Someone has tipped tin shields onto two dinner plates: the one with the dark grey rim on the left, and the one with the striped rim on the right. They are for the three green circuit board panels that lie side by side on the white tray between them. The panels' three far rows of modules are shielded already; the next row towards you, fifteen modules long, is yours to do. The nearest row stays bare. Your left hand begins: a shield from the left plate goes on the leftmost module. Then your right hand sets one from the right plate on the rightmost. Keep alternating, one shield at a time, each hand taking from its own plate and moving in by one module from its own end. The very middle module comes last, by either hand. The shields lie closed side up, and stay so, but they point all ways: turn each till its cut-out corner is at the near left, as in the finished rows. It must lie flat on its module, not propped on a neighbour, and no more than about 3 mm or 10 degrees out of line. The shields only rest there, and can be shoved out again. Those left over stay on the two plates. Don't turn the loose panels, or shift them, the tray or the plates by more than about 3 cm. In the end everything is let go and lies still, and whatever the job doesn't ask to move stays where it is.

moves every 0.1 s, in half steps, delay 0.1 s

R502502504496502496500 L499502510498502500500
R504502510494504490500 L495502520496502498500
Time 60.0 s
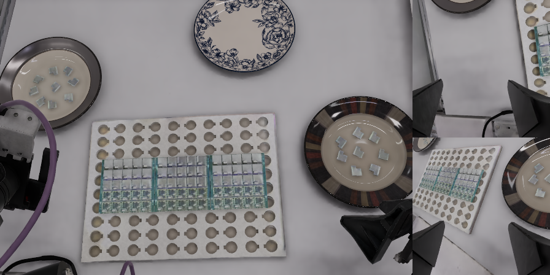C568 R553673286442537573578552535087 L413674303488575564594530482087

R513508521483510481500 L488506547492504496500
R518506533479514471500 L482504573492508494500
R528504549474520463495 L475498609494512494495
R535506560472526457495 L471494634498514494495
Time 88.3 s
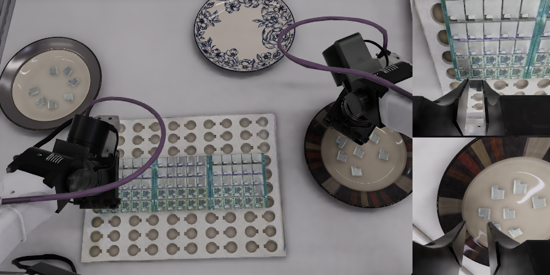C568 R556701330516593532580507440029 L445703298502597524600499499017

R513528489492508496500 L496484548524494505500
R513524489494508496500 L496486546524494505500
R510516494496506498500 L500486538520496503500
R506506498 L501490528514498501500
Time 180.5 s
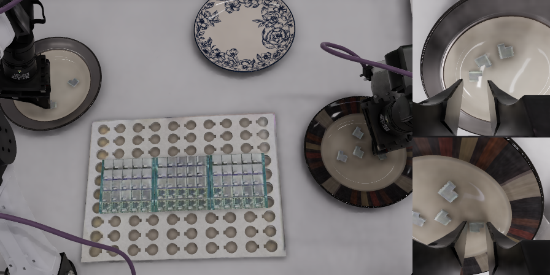C568 R575709323497597523597498523026 L405704352466593489485506599032

L500498504
L500496504
L500496504
L500496504
L500498504
L498498504
L498498504
L500498504
L500498504
L500498504
L500498502
L500498502
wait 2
R500486504504500500500
R499476510508500502500
R499468512512500501500
R499464512512498501500
R496470508508484500500
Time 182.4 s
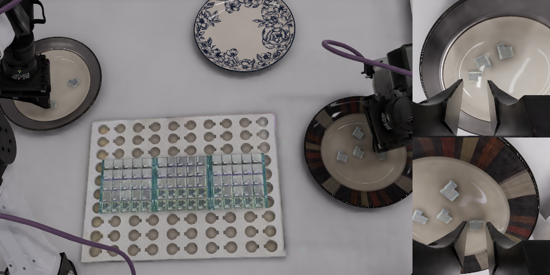C568 R575706325496596527597497523026 L405704353465593489485506599032

R496478502504470498500
R494484496498446496500
R492484492494426496500
R487486489490404497504
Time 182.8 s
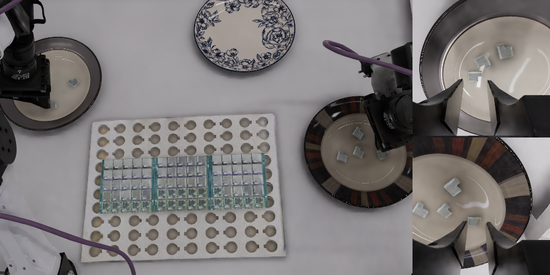C568 R575704324493596526592495540026 L405704353465593489485506599032

R485484489488388497500
R484486491488376499505
R483496487488368501500
R483506483486368501500
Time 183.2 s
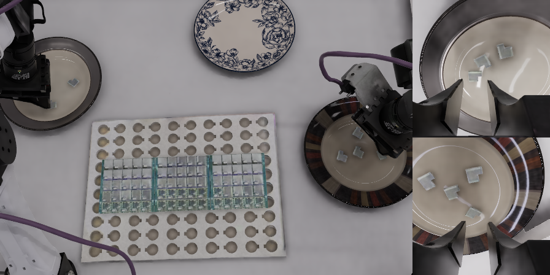C568 R574702322486597518566496575030 L405704353465593489485506599032

R485512481486368501500
R485510485488380503500
R485508489490390504500
R484506491492412506500
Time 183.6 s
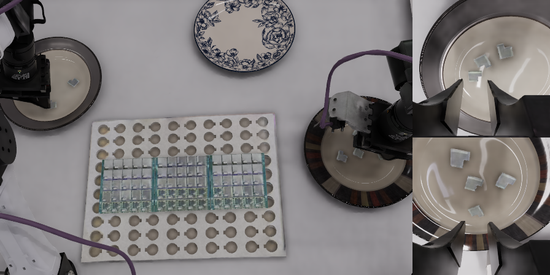C568 R574704320481598503514500599031 L405704353465593489485506599032

R484504491492432506500
R486502493494456506500
R486500497494472506500
R486500497494484504500
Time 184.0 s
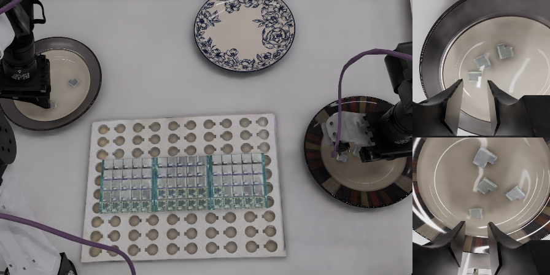C568 R574705320481598496483500599031 L405704353465593489485506599032

R486500497492490504500
R486498497492494504500
R486498497492496504500
R488500497494498504500
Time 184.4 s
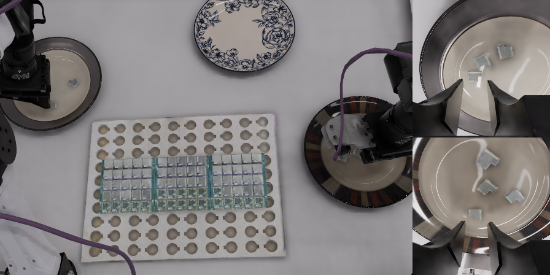C568 R573705320480598494478501598031 L405704353465593489485506599032

R492500494
R496500494
hold
hold
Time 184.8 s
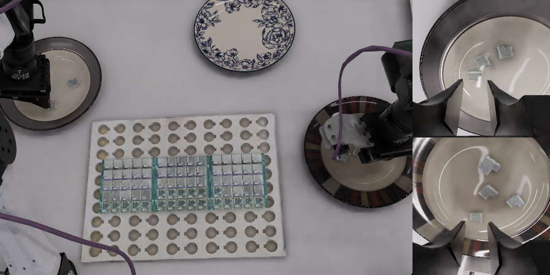C568 R572705319479597492478503597031 L405704353465593489485506599032

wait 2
R502508500
R504516498
R504522498
R504526498
R504526496
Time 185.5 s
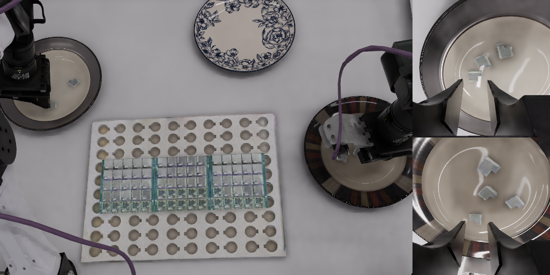C568 R572705319479597492478503597031 L405704353465593489485506599032

R506524492
R506520492
R504518492
R504520492
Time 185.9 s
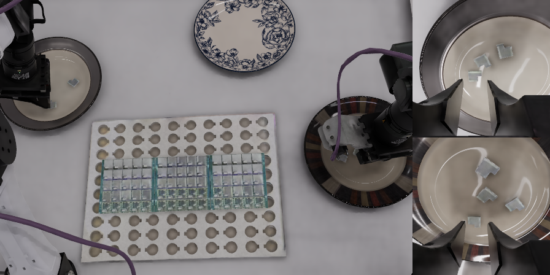C568 R572707320479597493478502597031 L405704353465593489485506599032

R506522492
R505522490
R505522490
R506518492
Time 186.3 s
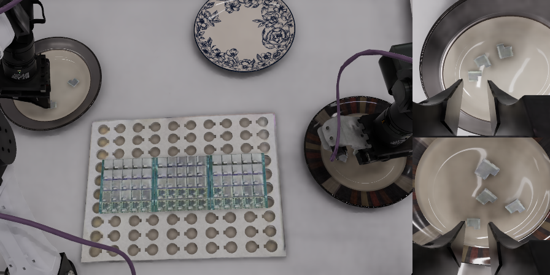C568 R572708320479597493478502597031 L405704353465593489485506599032

R504516492
R506516492
R505514490
R505514490
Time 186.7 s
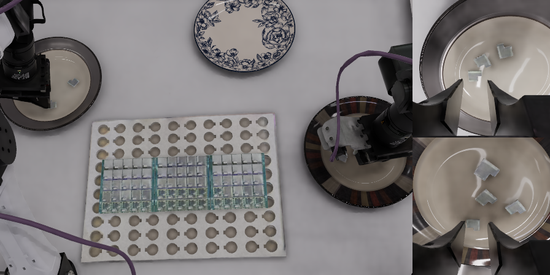C568 R572709320479597493478502597031 L405704353466593489485506599032

R504512492
R504506498
R502502500
R504502498
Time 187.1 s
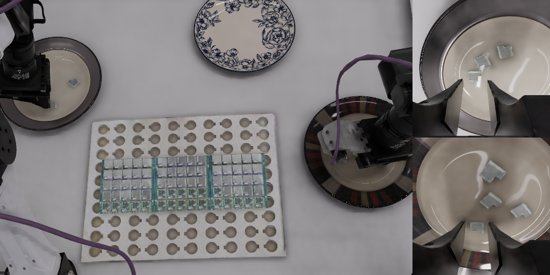C568 R572710319479597492478503597031 L405704353466593489485506599032

R504502498
R504502498
R502502498
R502502496
R502502496
R502502496
R502502498
R502502496
R500500498500500500495
R500498500500500500495
R500498500500500500492
R502498500500500500492
R500498498500500500492
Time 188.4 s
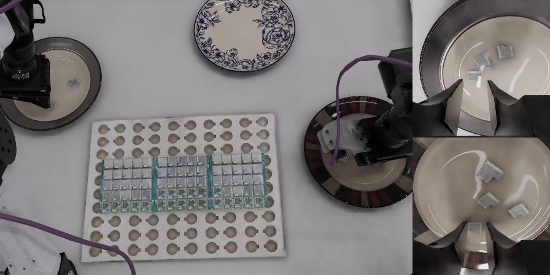C568 R572710319478597494478501597024 L405704353466593489485506599032

R502498496498500500492
R502498492496500498492
R502498492496500498493
R502498492496500498495
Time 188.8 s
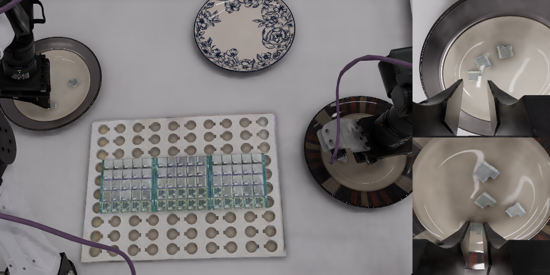C568 R572710320478597495477500597017 L405704353466593489485506599032

R504498492496500498495
R504498492496500498506
R502498492
R502498492
R504498492
R504498492
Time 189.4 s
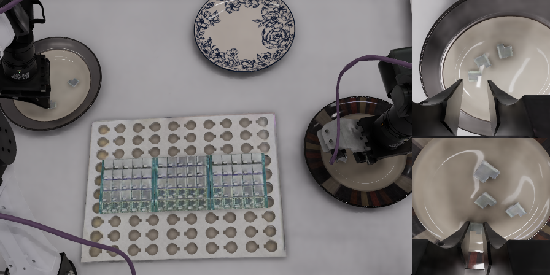C568 R572710320478597494477501597017 L405704353466593489485506599032

R502498496
R500500504
R501500512
R501500516506502502500
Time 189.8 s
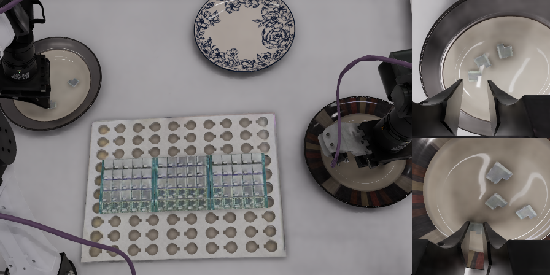C568 R572710317479597490477505597017 L405704353466593489485506599032

R499500516506502502500
R499500516508500502500
R497500516506500502500
R497500516506500502500
R497500512
R497480520512500501500
R495462528520500503500
R494448530524502503500
R493434526526502503500
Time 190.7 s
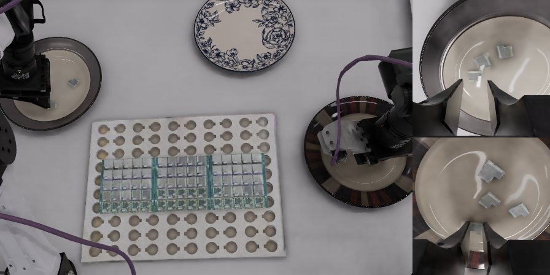C568 R572709320478597494477500597017 L405704353466593489485506599032

R473436513520514505500
R452444500512526505500
R413458482498548508500
R382464472491566510500
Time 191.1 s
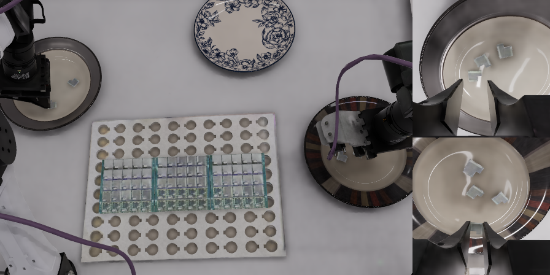C568 R568701322477597505482491598017 L405704353466593489485506599032

R358468465487590511500
R344464468486610509500
R332474468486628505500
R326486469486642503500
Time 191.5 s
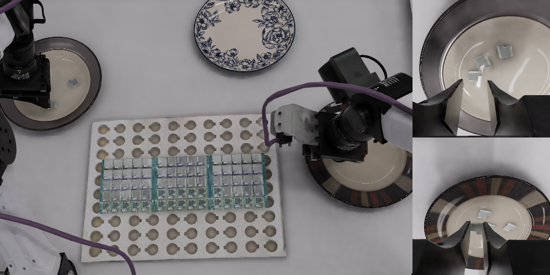C568 R543697315476597507520498598017 L405704353466593489485506599032

R326500471490654502500
R320504471496664502500
R323504477502666502500
R323506479506666502500
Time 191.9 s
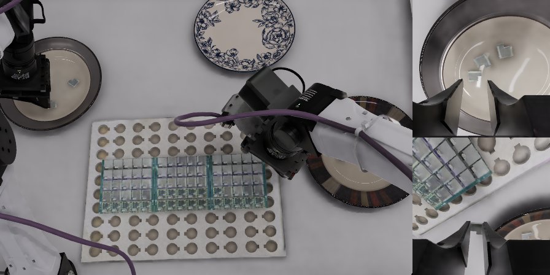C568 R519699309484598513569502573017 L405704353466593489485506599032

R347506482508654502500
R373508480506640500500
R421506486506608498500
R466500494506576496500
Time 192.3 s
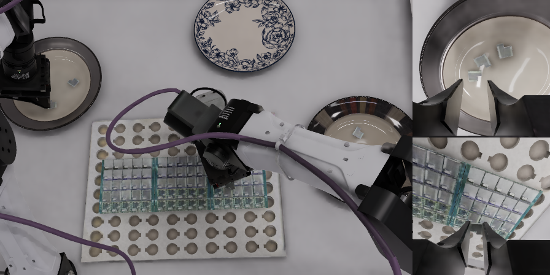C568 R495703306493598521597502523017 L405704353466593489485506599032

R502494502506548494500
R510488507506530494500
R509488512506518496500
R509490512506510496500
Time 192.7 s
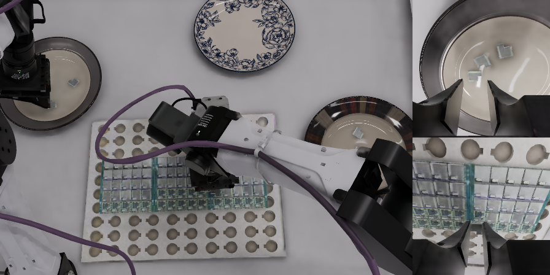C568 R494703305498598522600501506017 L405704353466593489485506599032

R508490510506508496500
R508490510506506496500
R506490510504504496500
R504492508
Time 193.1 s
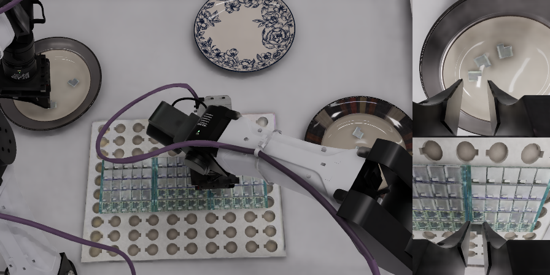C568 R495703305499597523600500503017 L405704353466593489485506599032

R502496504
hold
R504504498
R502504498
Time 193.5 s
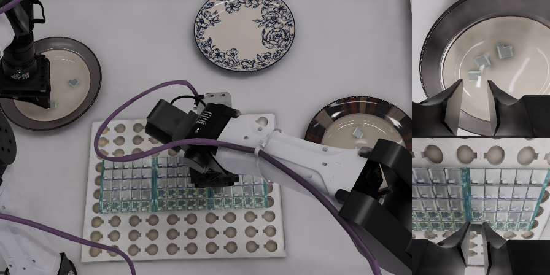C568 R495701306500597524600499502017 L405704353466593489485506599032

R500504498
R500504498
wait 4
R500508498 L498506498
R500516498500500502500 L496512494502498500500
R500522498 L496518492
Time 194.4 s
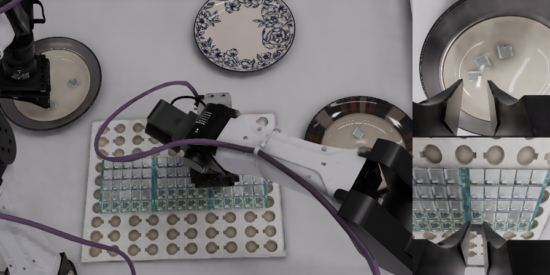C568 R495702306501597524600499502017 L405704353465593490485505599032

R500530498500500504500 L495522488502496500500
R498526498 L496520490
R496524500 L494516494
R494518500 L494512496
